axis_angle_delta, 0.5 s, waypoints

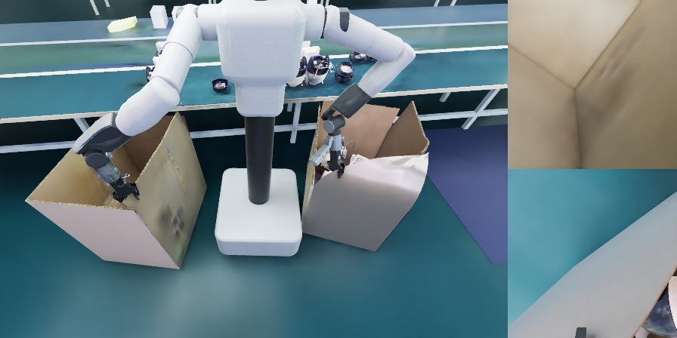R -100 -369 -157, -31 -22 -93, 77 51 -38, 26. L -320 504 -72, -3 -14 -99, 55 -83 10, 29. Camera -863 -5 748, 66 3 -75, 3 -100 -1

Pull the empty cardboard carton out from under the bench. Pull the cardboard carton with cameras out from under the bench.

right position: -1.3 0.0 0.3; rotation: -0.04 0.94 0.34 1.6; gripper: 1.4
left position: 0.0 0.0 0.1; rotation: 0.09 -0.58 0.81 0.1; gripper: 1.6
